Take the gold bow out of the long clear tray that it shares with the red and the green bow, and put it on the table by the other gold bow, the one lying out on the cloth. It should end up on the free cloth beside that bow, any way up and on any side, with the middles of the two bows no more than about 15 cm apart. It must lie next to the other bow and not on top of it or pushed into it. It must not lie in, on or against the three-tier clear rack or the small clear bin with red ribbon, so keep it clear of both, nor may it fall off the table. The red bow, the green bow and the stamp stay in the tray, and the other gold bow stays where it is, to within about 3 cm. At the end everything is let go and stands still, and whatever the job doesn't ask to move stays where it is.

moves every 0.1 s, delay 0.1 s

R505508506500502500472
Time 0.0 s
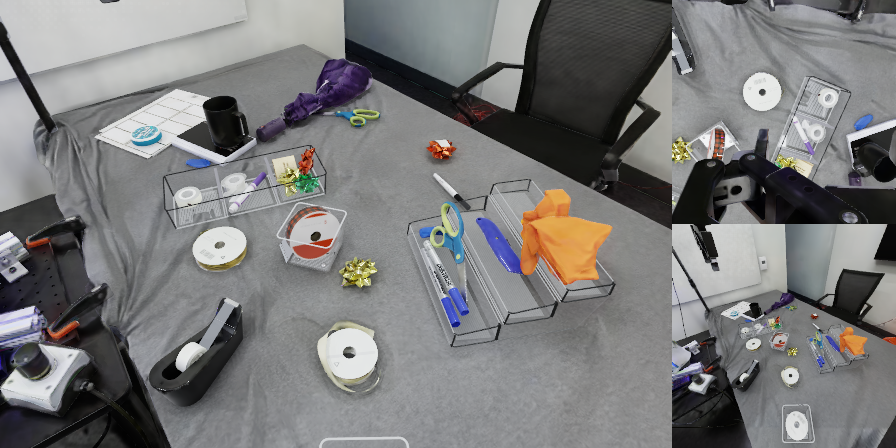C542 R427534394484598510440482578089e326471349

R509515513499504500472
R518530525499509499474
R525541536498513499485
R531553545497519499494
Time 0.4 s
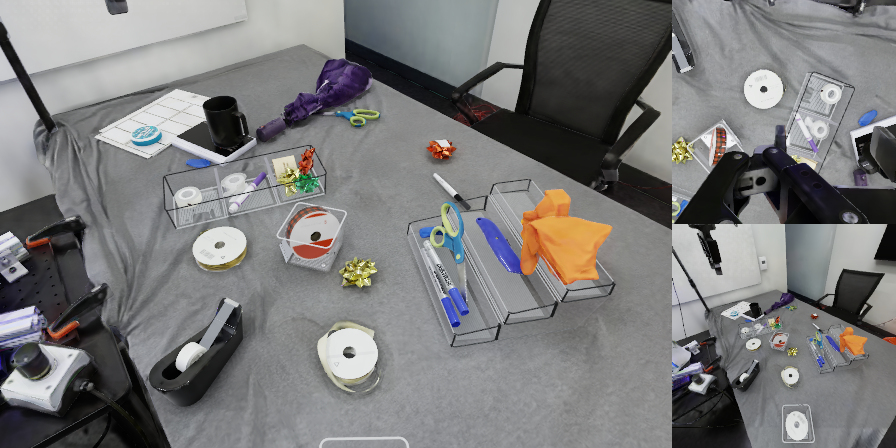C542 R430538396485598510443483580063e328470350

R535560550496524499500
R537564552495528498500
R537565552495530498500
R537566551495532498500
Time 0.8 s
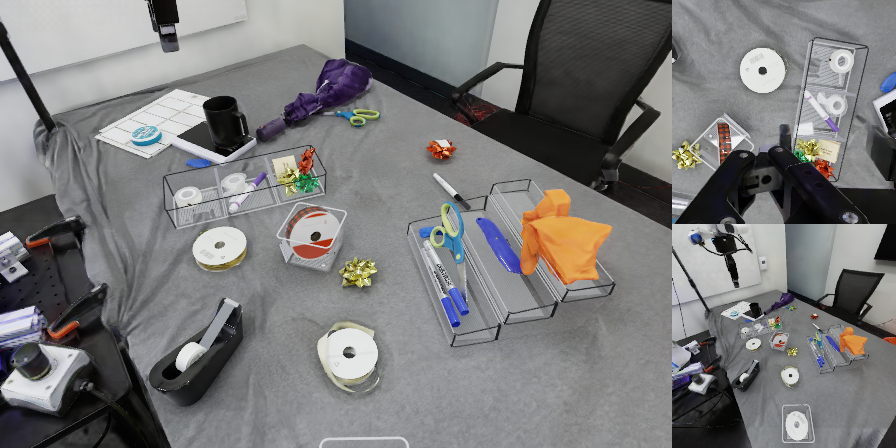C542 R439555410489599509462488592061e337469358

R536565550495534497500
R536566549495535497500
R536567548496535497500
R537568547496533498500
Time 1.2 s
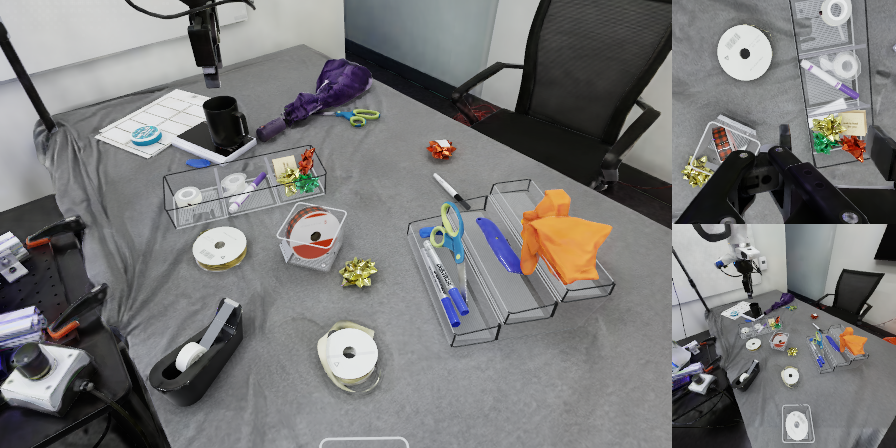C542 R448575424495600506494494600061e351470369

R538568546495532498500
R539570545495529498500
R539572544495526498500
R537573540496520498500
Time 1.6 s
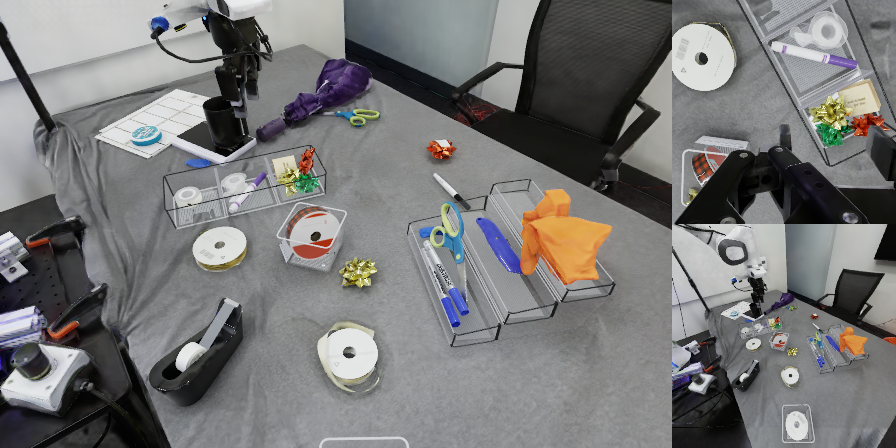C542 R456595436498600503525497597061e365475381

R535573536496515498500
R530567529497510498500
R526561524498506498500
R520550517499503498500
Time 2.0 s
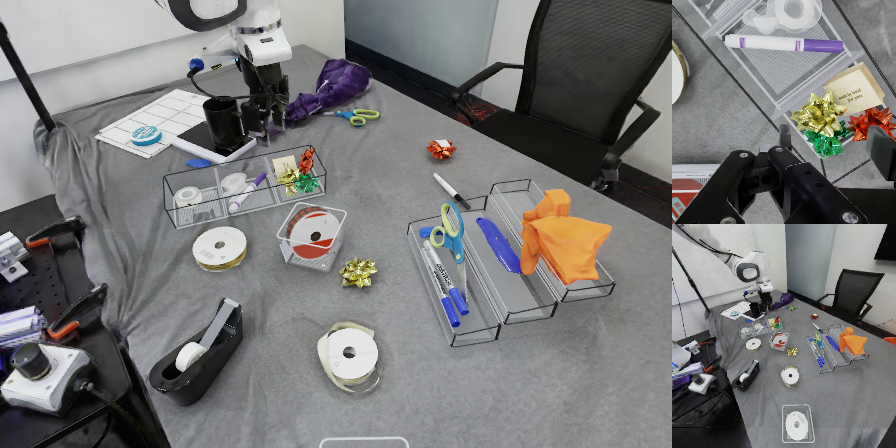C542 R464619446499600500539501592061e379486394

R516540512
R511524509
R509511508
R507502507
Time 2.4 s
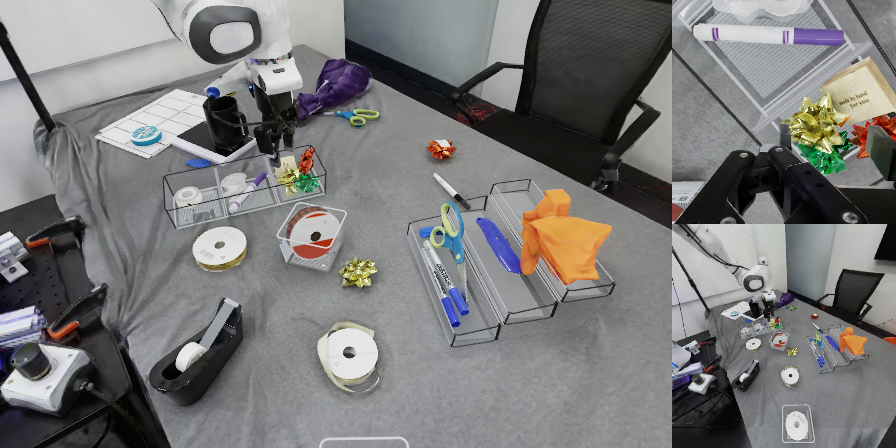C542 R466629447499600499539501592061e385492398

R506498507
R505498506
R504499505
R503500504
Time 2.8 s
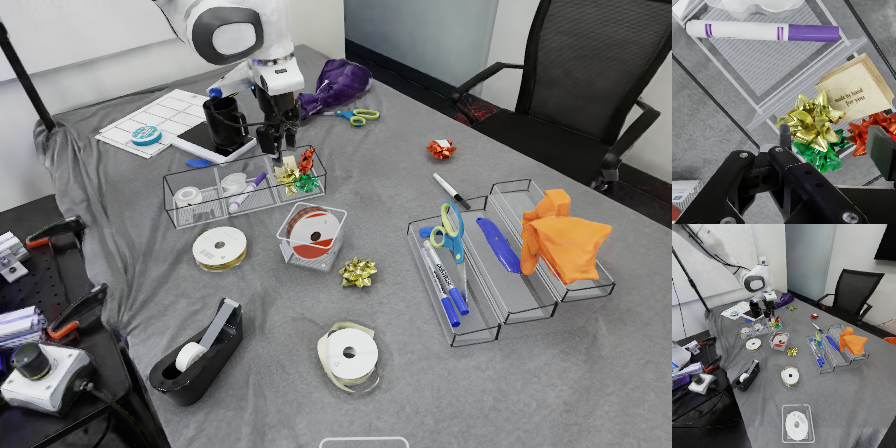C542 R467629448500600499539501592061e385493399

R502501503
R501502501
hold
hold
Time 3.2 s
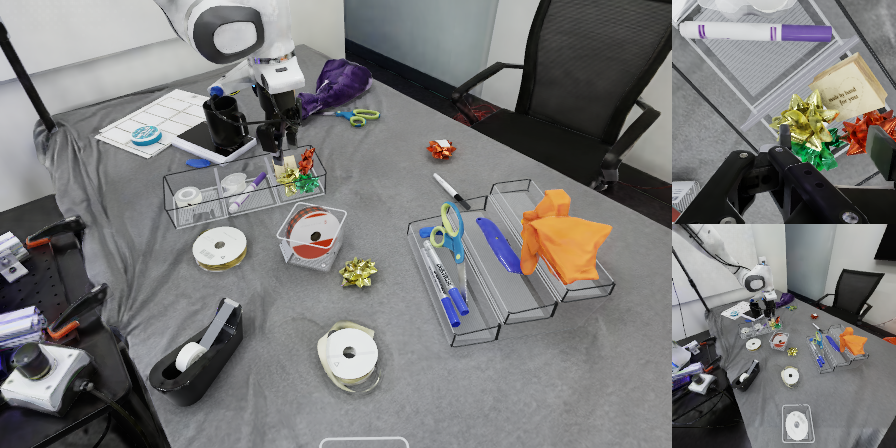C542 R467629449500600500540500592061e385493399

hold
hold
hold
hold
hold
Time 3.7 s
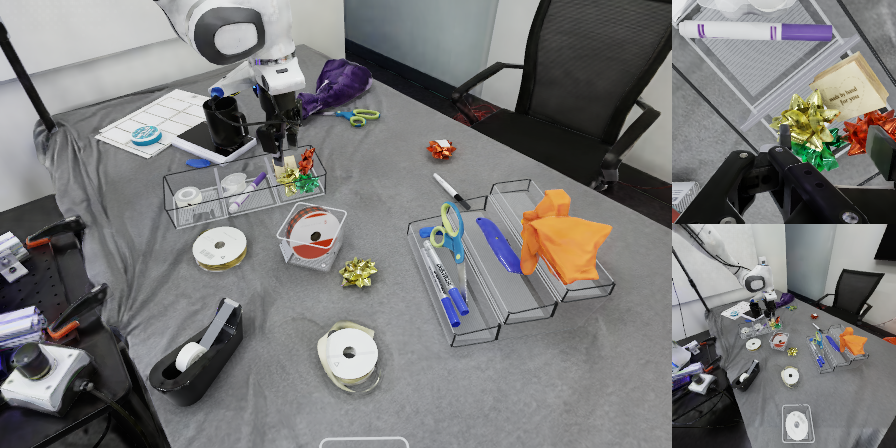C542 R468629449500600500540500592061e386494399

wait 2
R502504495
R505508490
R505515490
R504520491501500501500
R500522494
